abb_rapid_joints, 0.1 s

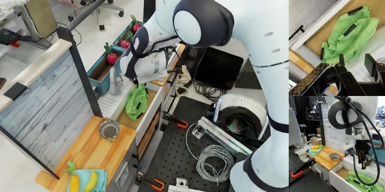R joints -17 46 -7 -112 22 163 -3, 555 -269 103, 10 -2 -99, 62 78 5, 37. Camera 223 340 915, 28 -54 -79, -89 -46 0
MoveAbsJ [-17.3,45.6,-7.2,-111.7,21.8,163.1,-3.5], vmax, fine, tool0;
g_MoveTo 36.7;

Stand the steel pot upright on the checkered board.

MoveAbsJ [-15.2,42.4,-5.7,-116.3,24.0,164.1,-0.8], vmax, fine, tool0;
g_MoveTo 37.6;
